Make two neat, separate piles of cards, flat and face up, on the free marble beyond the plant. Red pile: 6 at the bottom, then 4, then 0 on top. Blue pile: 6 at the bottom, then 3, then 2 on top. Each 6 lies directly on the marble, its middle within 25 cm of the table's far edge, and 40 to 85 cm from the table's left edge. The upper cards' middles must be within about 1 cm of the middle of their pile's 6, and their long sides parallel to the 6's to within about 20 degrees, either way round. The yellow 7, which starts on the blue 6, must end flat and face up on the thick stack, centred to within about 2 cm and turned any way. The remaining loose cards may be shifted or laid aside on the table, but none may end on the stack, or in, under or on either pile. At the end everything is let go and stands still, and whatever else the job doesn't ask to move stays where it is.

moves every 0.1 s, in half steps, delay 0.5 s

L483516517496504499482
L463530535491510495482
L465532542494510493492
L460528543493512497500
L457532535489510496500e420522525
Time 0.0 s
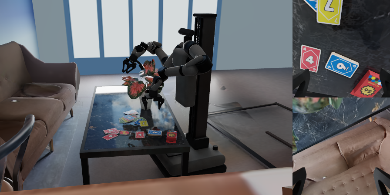C520 R461629725449584481481468407089e521602818 L511674656496600500595504532089e581589622

L465528536493510495500e431516525
L468524533494510498500
L475530520493508497500
L483532517493506495500
L487526518495506496500
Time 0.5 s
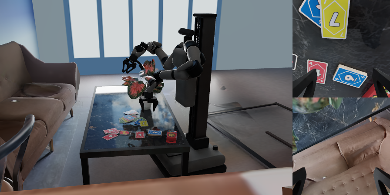C520 R461629725449584481481468407089e521602818 L503681663499600493597503525071e569596624

L489518511
L496516505
L501516498
L501516496
L499514497
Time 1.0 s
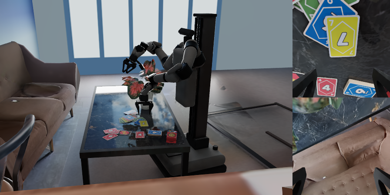C520 R461629725449584481481468407089e521602818 L497689670501599488598501517071e556601630

L496514499
L496514499
L496514499
L496508500
L496504500
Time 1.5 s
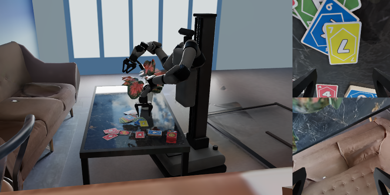C520 R461629725449584481481468407089e521602818 L497693671503599487599499517071e553604631

L496502500
L496502499
L497500497
L496500499
hold
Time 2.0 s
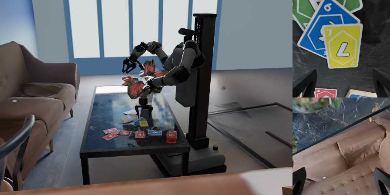C520 R461629725449584481481468407089e521602818 L497695671503599487599499517071e553606632

hold
hold
hold
L501516487
L503530480504500501500
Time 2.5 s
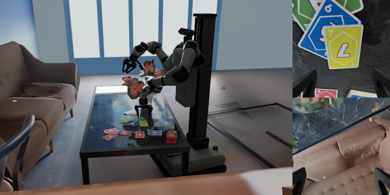C520 R461629725449584481481468407089e521602818 L496696671503599487599500517071e553606632

L507536477
L509530476502498501500
L501518481
L501514487504498501500
L501512487
L502512488
L503510493
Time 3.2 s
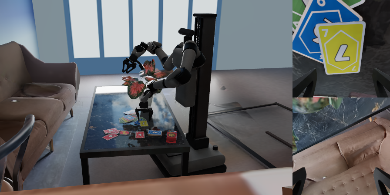C520 R461629725449584481481468407089e521602818 L497701668502599489599500516071e555608631

L501506496
L499504497
L499504497
L499506497
L498504499
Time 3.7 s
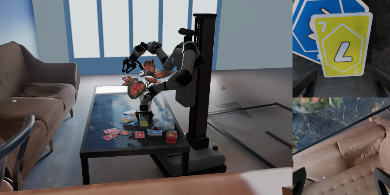C520 R461629725449584481481468407089e521602818 L498705665501599490599501516071e557610630

L496504499
L496502499
hold
hold
hold
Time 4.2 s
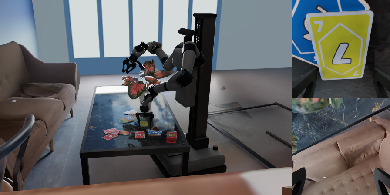C520 R461629725449584481481468407089e521602818 L498706665501599490599500516071e557611630

hold
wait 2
L500500500499500502495
L500502500499500502495
L499502502500500500495
L498502499500500500495
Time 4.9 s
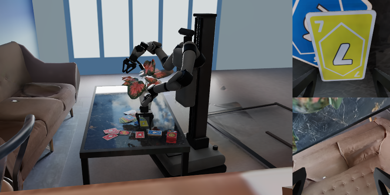C520 R461629725449584481481468407089e521602818 L498707665501600490599501517071e557611630

L498502499500500500495
L498502499499500502495
L496502499499500502495
L496500499499500502495
L498498499499500502495
L497498501499500502495
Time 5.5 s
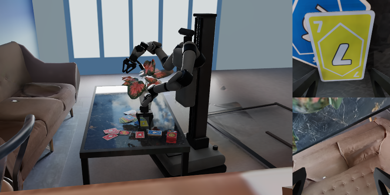C520 R461629725449584481481468407089e521602818 L498707665501600490599500517065e558611630

L497498501499500502495
L500500500500500500495
L500488500500500500495
L502474501500500500495
L503448499500500500507
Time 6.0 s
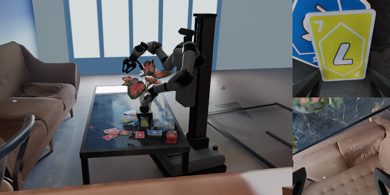C520 R461629725449584481481468407089e521602818 L498707665501600490599501516056e558611630

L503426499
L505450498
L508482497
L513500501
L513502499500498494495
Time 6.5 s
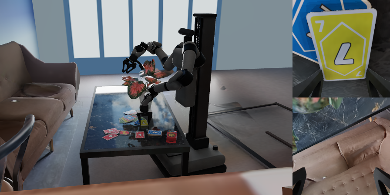C520 R461629725449584481481468407089e521602818 L497704665499599490599502516054e558610629

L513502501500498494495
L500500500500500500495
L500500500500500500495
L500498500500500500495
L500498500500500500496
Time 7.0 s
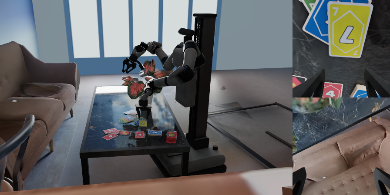C520 R461629725449584481481468407089e521602818 L495695664497599489599505515049e559604628

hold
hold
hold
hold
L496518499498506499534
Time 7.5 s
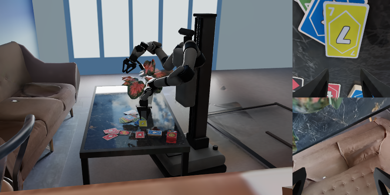C520 R461629725449584481481468407089e521602818 L496695664499599490599503516039e559604628

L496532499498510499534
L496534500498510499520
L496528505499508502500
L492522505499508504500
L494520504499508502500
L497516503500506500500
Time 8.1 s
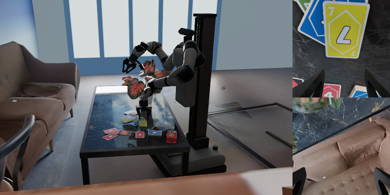C520 R461629725449584481481468407089e521602818 L496697664499599489599503514060e559605628

L495512502
L497510503
L496510505
L497508503
L497508503
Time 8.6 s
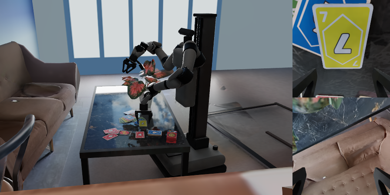C520 R461629725449584481481468407089e521602818 L496703664499599488600502509071e558608629

L497508503
L495508502
L495506502
L495504502
L495502502
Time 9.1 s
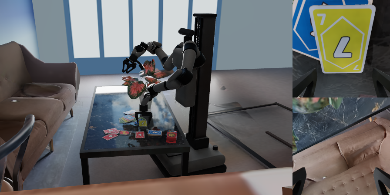C520 R461629725449584481481468407089e521602818 L496705664499599489600502508071e557609630

L495500502
L495500502
hold
hold
hold
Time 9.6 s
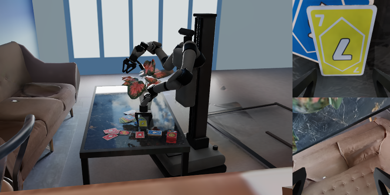C520 R461629725449584481481468407089e521602818 L496706664499599488600502508071e557609630

hold
L500504500500502500495
L500506500500502500495
L502506501500500500495
L502504501500500500495
L502502501500500500495
L500502500500500500495
L498502499499500502495
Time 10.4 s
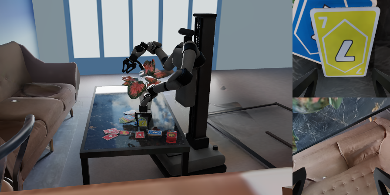C520 R461629725449584481481468407089e521602818 L495706664498599488600503507067e557610630

L498502499499500502495
L498502499499500502495
L496500500499500504495
L496500500499500504495
L494500500499500504495
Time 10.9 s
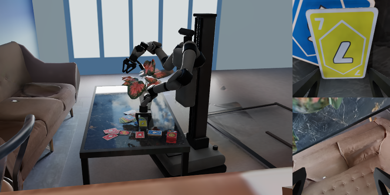C520 R461629725449584481481468407089e521602818 L496707664499599489600502507061e557610630

L494488500499500504495
L494476500499500504495
L493446497499500502495
L497422497500500500507
L502446494
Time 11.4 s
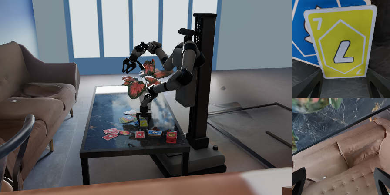C520 R461629725449584481481468407089e521602818 L496707664499599488600501507055e557609630

L505482493
L510500497
L511502498
L509500499
L511500500
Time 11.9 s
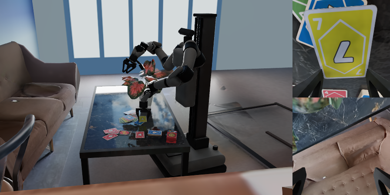C520 R461629725449584481481468407089e521602818 L495697665496599488600504505054e558605629

L507500498
L504500500
hold
hold
hold
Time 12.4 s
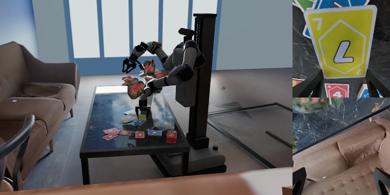C520 R461629725449584481481468407089e521602818 L494696664496599488600504505054e558603629

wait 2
L510498491500484500500
L522498483501468498500
L526500476500464500500
L521498474497464501500
L523500474498464499500
L522500476499464502500
L523498474499464502500
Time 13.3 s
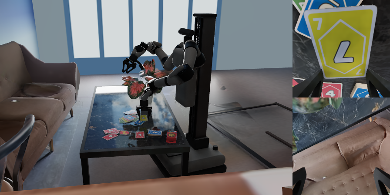C520 R461629725449584481481468407089e521602818 L498696663500599488599501514054e559603628

L524500475498464499500
L524500475498464499500
L524500475497464501500
L527502474498464499500
L529504475498464499500
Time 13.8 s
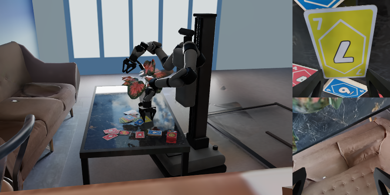C520 R461629725449584481481468407089e521602818 L505695658506599488589500545054e563608627

L527504474498464499500
L524498466496460500500
L521496457494458500500
L531502465495460496500
L532506467497466497500
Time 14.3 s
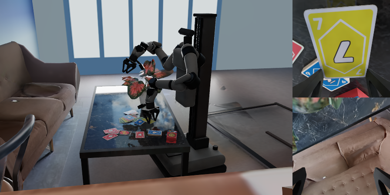C520 R461629725449584481481468407089e521602818 L512695653511599492570498572054e568614625

L518502468496470500500
L496484460492474505500e469386514
L472476466490486509500e478430513
L477482483495492507500
L495496492499488502500
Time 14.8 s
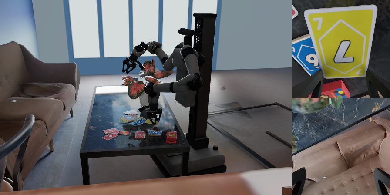C520 R461629725449584481481468407089e521602818 L520695649516599497543496590054e570613624

L506502485497486501500e492470510
L499498480495488502500
L489492485496488505500
L492494486497488503500
L497496486497494503500
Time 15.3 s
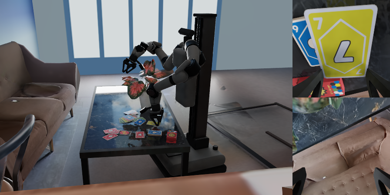C520 R461629725449584481481468407089e521602818 L522694645517598498528497596054e567594625

L491498490
L490498492
L495500492
L494500493
L495500492
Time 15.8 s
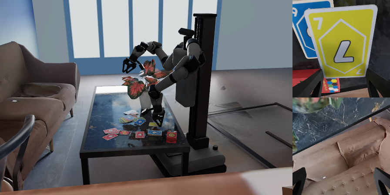C520 R461629725449584481481468407089e521602818 L525695643519598500518497598054e566589627

L496500494
L496500494
L497500497
L497500497
hold
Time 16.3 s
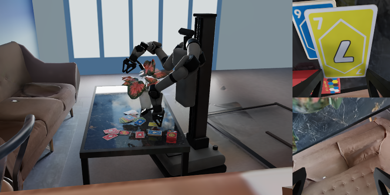C520 R461629725449584481481468407089e521602818 L524694643518598499517497598054e566589627

L498512482
L498524471
L503528475
L503524486e484498509
L499520491e481492512
L495512492
L491508495
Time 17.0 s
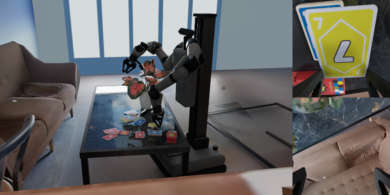C520 R461629725449584481481468407089e521602818 L524696639517599497518500598054e565589627

L495508496
L498508499
L497508503
L500512506e484498509
L500512506e483496511
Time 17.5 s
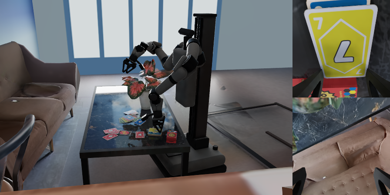C520 R461629725449584481481468407089e521602818 L525701634518598498517499599054e563589628

L501508509
L495504509
L496502509
L499500508
L499500508
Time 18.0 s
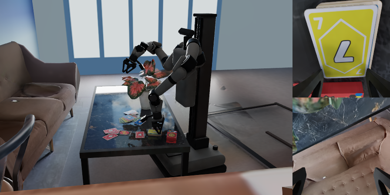C520 R461629725449584481481468407089e521602818 L524703633517599497518500598054e562590629

L499500508
L499500508
L498500506
L499500504
hold
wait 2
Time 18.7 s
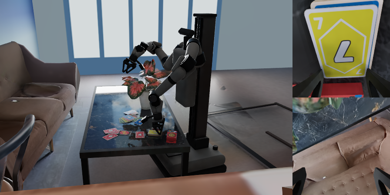C520 R461629725449584481481468407089e521602818 L524704633517598497518500598054e561589629

L500500500501498498515
L500500500501498498515
L500500500500500500510
L504502500
L504502500
hold
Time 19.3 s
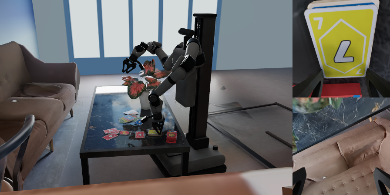C520 R461629725449584481481468407089e521602818 L524704634517598498517499598056e561589629

L494468500498508499500
L488438498496518499500
L469436492492530499500
L457456490489536500500
L450476496492538499500
L449486500493540497500
L446492497493540497500
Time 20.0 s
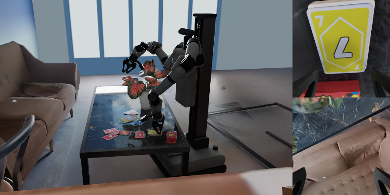C520 R461629725449584481481468407089e521602818 L524700634519598498520498598068e560588630

L443494491490538498500
L443494493490538498500
L441494497492540499500
L439494496492540499500
L441494493492538499500
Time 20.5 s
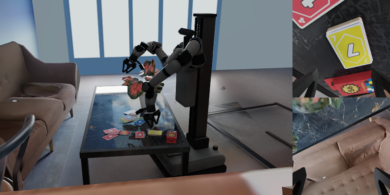C520 R461629725449584481481468407089e521602818 L512692633517598486550504587068e555582634

L440494494492538499500
L442494495492540499500
L441494497492540499500
L442494495493538497500
L440494494491538496500
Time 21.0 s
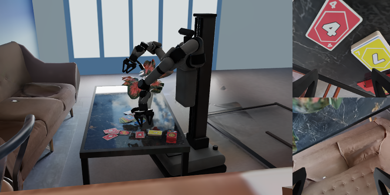C520 R461629725449584481481468407089e521602818 L499691631512596474576508564068e547580641

L442494495490538498500
L443496498492540499500e491510507
L444496496493540497500e492512503
L447498493493536497500
L447498493493536497500
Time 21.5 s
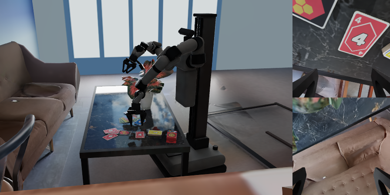C520 R461629725449584481481468407089e521602818 L485690629503593465593510535068e541579647

L447500499493538497500
L448502495493538497500
L448500495493538497500
L448500497493540497500
L445500498492540499500e488524504
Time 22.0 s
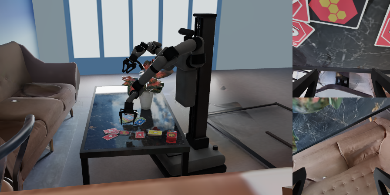C520 R461629725449584481481468407089e521602818 L470688627491590458599510500068e538581650

L442502500492540499500e488528504
L446506501494538498500
L448504497494536498500
L466504506498524499500
L472516511498522499500
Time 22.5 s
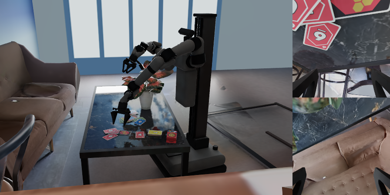C520 R461629725449584481481468407089e521602818 L457687625479588456594505466068e534585654

L474524507496526499500
L476526508498526499500
L488524510500516500500
L495522509
L497520507
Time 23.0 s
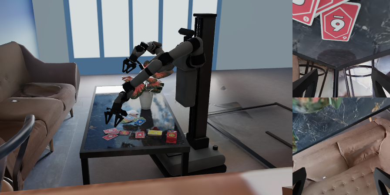C520 R461629725449584481481468407089e521602818 L445687623469585458581500442068e530591657

L497514507
L498512506
L495512507
L496514505
L496512505
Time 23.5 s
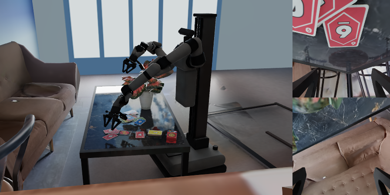C520 R461629725449584481481468407089e521602818 L442692623465585460573498432068e528598660

L495506507
L497502507
L497500507
L498500506
L499502504
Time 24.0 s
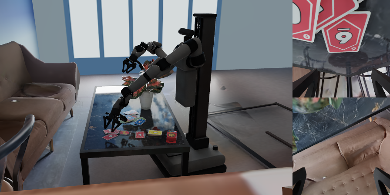C520 R461629725449584481481468407089e521602818 L442695623465585460573498432068e527600661

hold
hold
hold
hold
R497500501e500500500
R491498507499502502500e501500503
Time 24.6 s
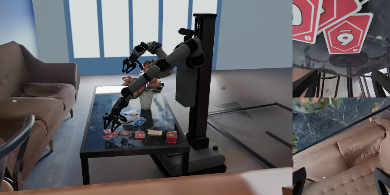C520 R461629725449584481481468407089e521602818 L442695623464585460573499432068e527601661

R482494514499504502500e503500503
R469486525499506504500e506502507
R460482532498506506500e508502507
R448478540495510507500e509502510
R444474545495510509500e509504510
R440470552495512509500e511506511
R437472559493512508500e511508511
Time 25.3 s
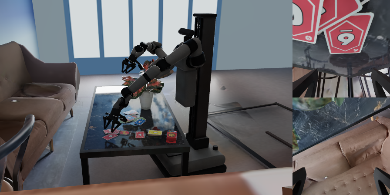C520 R459629726449584483479468408089e521602818 L442695624464585461573499431068e527601661

R437476564491512507500e512510513
R438476568491512507500e512514513
R437474570490512509500e509516510
R439482571489512507500e507520509
R443498570488510504500e505526508
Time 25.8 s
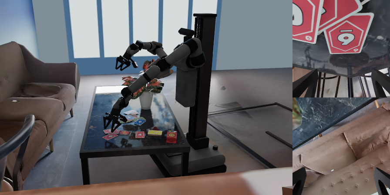C520 R446626738444582486472465411089e523603820 L442695624464585461573499431068e527601661

R448500564488508504500e502530505
R452498552487506506500e498534499
R455502541485502505500e493534495
R458516525485498501500e488534491
R465532508485496499500e484536485
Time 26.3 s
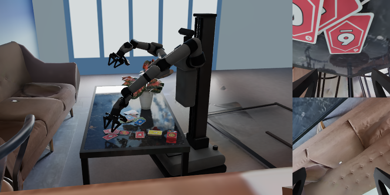C520 R431625755440579486464458417089e525607823 L442695624464585461573499431068e527601661

R472532485485490499500e479536481
R476536461486484497500e473534475
R483540438488480498500e467532468
R491538415488476498500e465528463
R501536396490470498500e461524457
